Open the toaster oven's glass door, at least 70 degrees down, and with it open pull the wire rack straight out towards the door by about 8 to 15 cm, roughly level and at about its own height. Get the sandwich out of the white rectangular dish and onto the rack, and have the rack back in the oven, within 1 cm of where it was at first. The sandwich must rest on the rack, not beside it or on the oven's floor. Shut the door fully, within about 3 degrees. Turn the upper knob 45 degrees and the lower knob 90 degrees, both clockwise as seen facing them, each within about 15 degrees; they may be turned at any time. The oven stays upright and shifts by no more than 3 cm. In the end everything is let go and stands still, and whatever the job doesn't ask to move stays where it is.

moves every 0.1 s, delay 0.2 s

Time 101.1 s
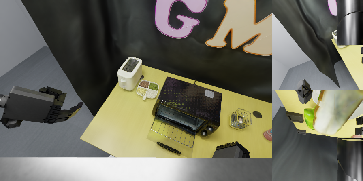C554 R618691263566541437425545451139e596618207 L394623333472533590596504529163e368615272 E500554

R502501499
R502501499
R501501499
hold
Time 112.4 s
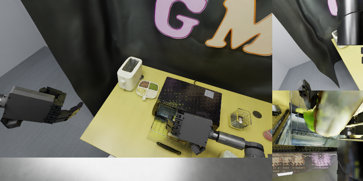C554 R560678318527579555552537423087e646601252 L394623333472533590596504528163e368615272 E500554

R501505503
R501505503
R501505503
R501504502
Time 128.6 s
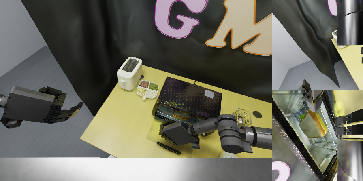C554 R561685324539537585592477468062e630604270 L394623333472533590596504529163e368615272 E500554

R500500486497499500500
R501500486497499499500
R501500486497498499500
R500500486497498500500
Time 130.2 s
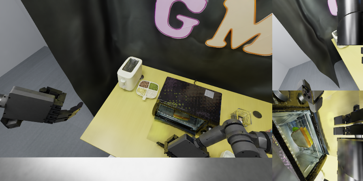C554 R564685301534552578593467482057e634604268 L394623333472533590596504528163e368615272 E500554

R502501486496499499500
R503501486496498499500
R503502487496498499500
R502502487495498499500
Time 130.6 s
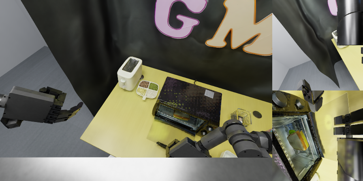C554 R565685295533557576593465486057e634603268 L394623333472533590596504528163e368615272 E500554

R502501488496498500500
R503501488496499500492e500503495
R503502486496499499492e499504496
R502502486496498499500
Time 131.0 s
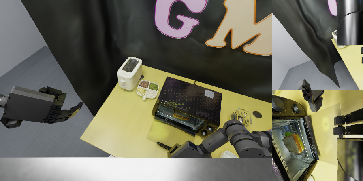C554 R566686290531561573593463491054e634603268 L394623333472533590596504529163e368615272 E500554

R502502487495498499500
R503502487495499499500
R503502487496498499500
R502502487496498499500
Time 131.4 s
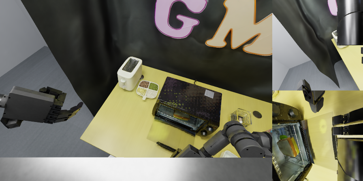C554 R567687283531566569592462496049e634604267 L394623333472533590596504528163e368615272 E500554

R502502489496499499500
R502507493
R502512497499499500500
R503514497498499499500
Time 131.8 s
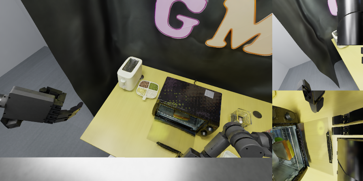C554 R568688279530569566592460500049e634604267 L394623333472533590596504528163e368615272 E500554

R502514497
R502514497498500500500
R502514500
R502513503
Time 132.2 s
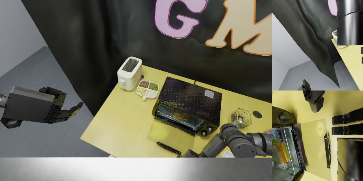C554 R569693278530570565591460502049e633605267 L394623333472533590596504528163e368615272 E500554

R502513504e494507496
R502514504e494507496
R501510501
R503505506
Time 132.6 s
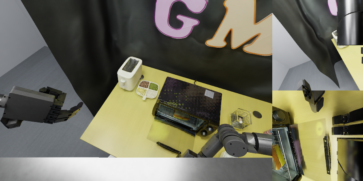C554 R570699279530571564592460502049e631607266 L394623333472533590596504528163e368615272 E500554

R505502511
R505501512
R505501511
R506501512
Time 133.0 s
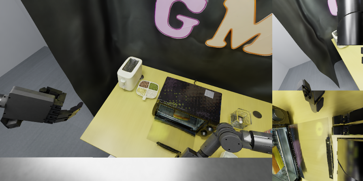C554 R571701281530571564592460502049e630607267 L394623333472533590596504528163e368615272 E500554

R505501511
R503495508
R502489505
R501487505
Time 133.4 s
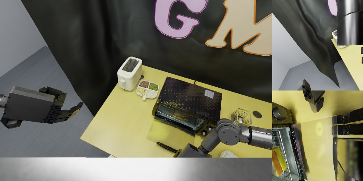C554 R573701286530571564591460502050e630606269 L394623333472533590596504528163e368615272 E500554

R502487506
R501491504
R501491503
R501488503
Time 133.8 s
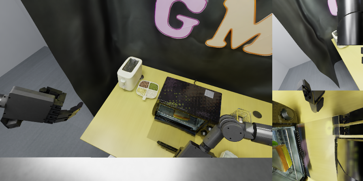C554 R574696287530571563591460503050e631604270 L394623333472533590596504528163e368615272 E500554

R502486504
R502487504
R501487504
R501489504
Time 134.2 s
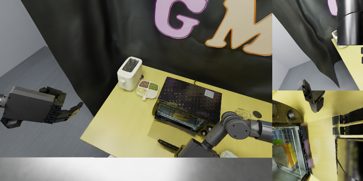C554 R575691288530571564591460502050e633602271 L394623333472533590596504528163e368615272 E500554

R501489505
R502488505e501500500
R502487506e501500500
R501488506
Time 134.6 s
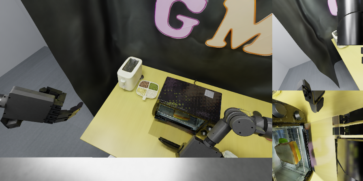C554 R575686290530571564591460502050e634600272 L394623333472533590596504528163e368615272 E500554

R502488506
R502490505
R502490505
R503489507
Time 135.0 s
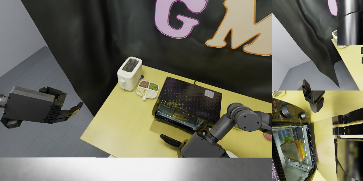C554 R576680292530571564591459502050e635599272 L394623333472533590596504528163e368615272 E500554

R503489508
R503489508
R503488508
R503490507
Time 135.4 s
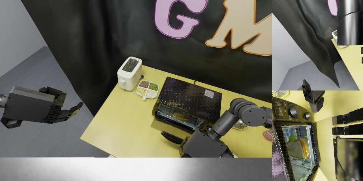C554 R577676295530571564591460503050e636597274 L394623333472533590596504528163e368615272 E500554

R503492508
R504492510
R504491511
R504491510
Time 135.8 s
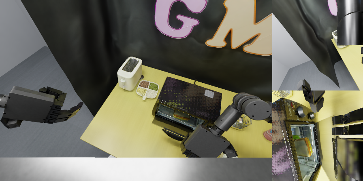C554 R579672298529571564592460503050e636595275 L394623333472533590596504528163e368615272 E500554

R505491510
R504492509
R504493509
R505494511e496502502
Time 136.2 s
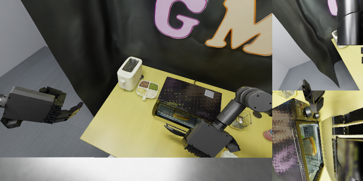C554 R581668302530571564592460502050e636593277 L394623333472533590596504528163e368615272 E500554

R505494512e495503502
R503494511
R504493511
R504494510
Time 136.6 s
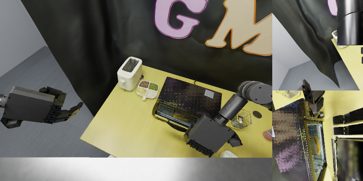C554 R583665306530571564591460502050e636593278 L394623333472533590596504528163e368615272 E500554

R504496510
R504496510
R504496509e494504502
R503497509e494506501
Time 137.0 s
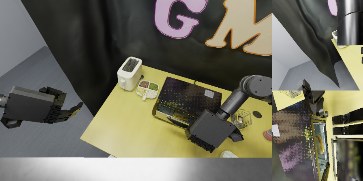C554 R585663311530571564592460502050e635591280 L394623333472533590596504528163e368615272 E500554

R501498506
R502498506
R503498507
R503499506
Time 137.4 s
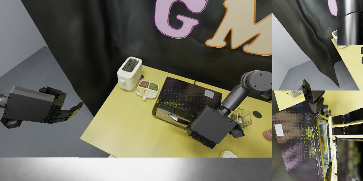C554 R586661314530571564592460502050e633592281 L394623333472533590596504528163e368615272 E500554

R502499505e495505501
R502499505e494507500
R500499504
R501500503
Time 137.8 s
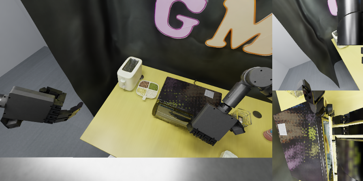C554 R588660317530571564591460502050e632592282 L394623333472533590596504528163e368615272 E500554

R501500503
R501500503
R501499503
R501499503
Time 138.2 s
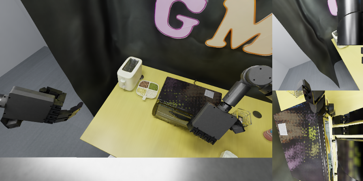C554 R588660318530571564592460502050e631593282 L394623333472533590596504528163e368615272 E500554

R501500503e495506500
R501500502e494507499
R499500501
R500500502
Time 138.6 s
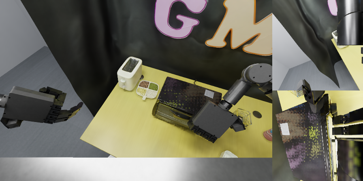C554 R589660319529571564592460502050e630593283 L394623333472533590596504528163e368615272 E500554

R501500502
R501500502
R501500502
R501500502
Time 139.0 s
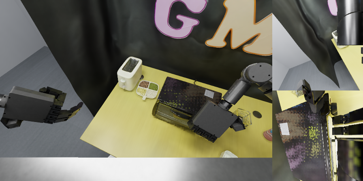C554 R589660320529571564592460502050e629594283 L394623333472533590596504528163e368615272 E500554

R501500502e494505500
R500499503e494506500
R499500502
hold
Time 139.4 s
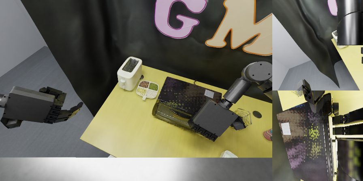C554 R589660321529571564592460503050e628594283 L394623333472533590596504528163e368615272 E500554

hold
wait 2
R497500494
R495500489
R494501488
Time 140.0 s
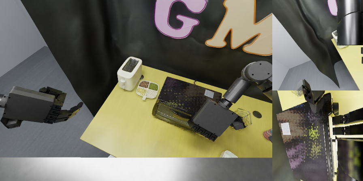C554 R589659321530571564591460502050e628595283 L394623333472533590596504528163e368615272 E500554

R494501487
R494501487
R497501493
R500505494502500497500
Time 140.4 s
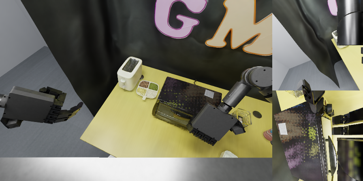C554 R587659316529571564592460503050e629597280 L394623333472533590596504528163e368615272 E500554

R501509491504501494500
R501511489504501494500
R501511490504502494500
R500508493503501496500e497510492
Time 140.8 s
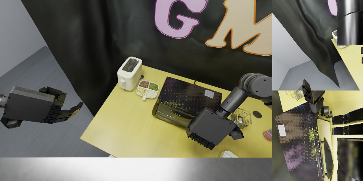C554 R586662312534567566589455500050e630599277 L394623333472533590596504528163e368615272 E500554

R501509494503501496500e496510492
R502512494504502494500
R503513493504502493500
R503512493504501493500
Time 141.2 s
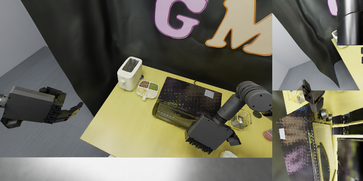C554 R588666310541560569585448494050e629603274 L394623333472533590596504528163e368615272 E500554

R503512494504501493500
R503513494504502493500
R503513493505502493500
R502512493504501494500
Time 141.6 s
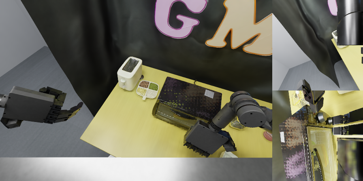C554 R589671307550550571579439488050e628606271 L394623333472533590596504528163e368615272 E500554

R501507496502500497500
R502506498502501496500
R503508498503502495500
R502509497503501496500
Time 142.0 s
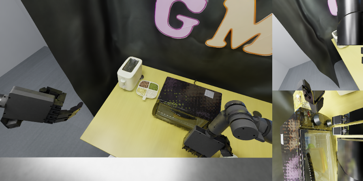C554 R590675306555542572573434483050e627608268 L394623333472533590596504528163e368615272 E500554

R503509497503501496500
R502508497502501496500
R501504498
R501501502501500499495
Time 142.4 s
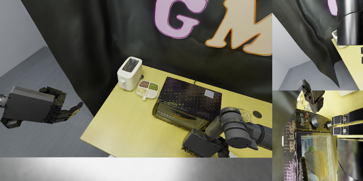C554 R592678305559535573568430478050e625610267 L394623333472533590596504528163e368615272 E500554

R502501505501500499495
R502501505
R502500504
R502501504
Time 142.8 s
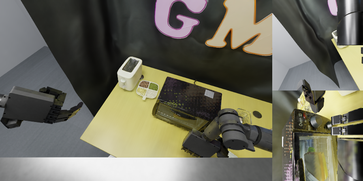C554 R592679305560533573567429478045e625610267 L394623333472533590596504528163e368615272 E500554

R502501504
R502500503
R502500503
R501501503
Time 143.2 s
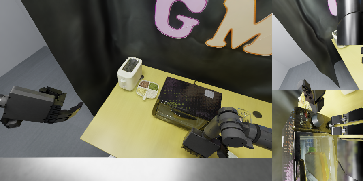C554 R593679307560533573567429478045e625610267 L394623333472533590596504528163e368615272 E500554

R501501502
R501500502
R501500502500500500495
R501500502500500500495
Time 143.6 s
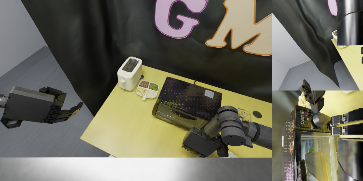C554 R593679308560533573567429478045e625610268 L394623333472533590596504528163e368615272 E500554

R501500502
R501501502
R501501502
R501500502
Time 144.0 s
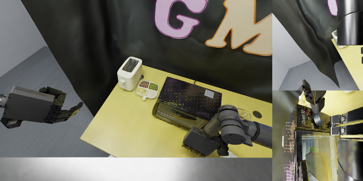C554 R594679309560533573567429478041e625609268 L394623333472533590596504528163e368615272 E500554

R501500502
R501500502
R501500502
hold
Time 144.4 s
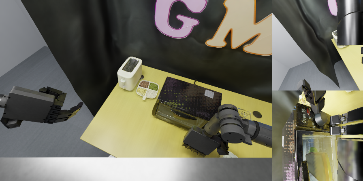C554 R594679310560533573567429478041e625609269 L394623333472533590596504528163e368615272 E500554

hold
hold
hold
R500501500500500500478
R500501500500500500478
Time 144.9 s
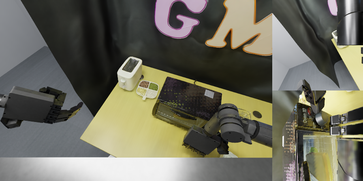C554 R594679310560533573567429478041e625609269 L394623333472533590596504528163e368615272 E500554

R500500500500500500491
hold
hold
hold
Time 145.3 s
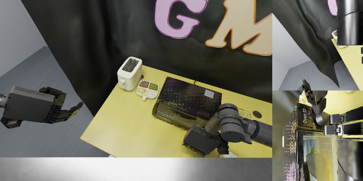C554 R595679310560533573567429477021e626609268 L394623333472533590596504528163e368615272 E500554

R500501500502500505500
R500501500504500510500
R500501499506500513500
R500501499507501515500
R501501499507501516500
R501501499507500516500
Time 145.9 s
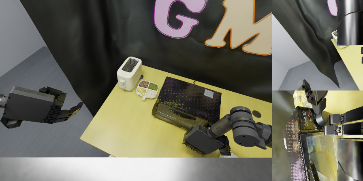C554 R594679311555537575577442472021e633608261 L394623333472533590596504528163e368615272 E500554

R502501499507500516500
R502501499507500515500
R502501499507500515500
R502501499506501516500
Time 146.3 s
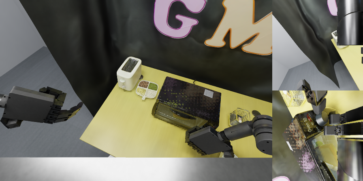C554 R594679311545541580588467467021e644605247 L394623333472533590596504528163e368615272 E500554

R502501499506501516500
R502501499507501515500
R502501499505501512500e502499482
R502502499503500510500
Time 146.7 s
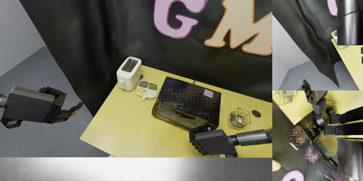C554 R594679311535541584593493465021e650600237 L394623333472533590596504529163e368615272 E500554

R500501500502500506528
R501501500500501501528
R499501500500500500510
hold
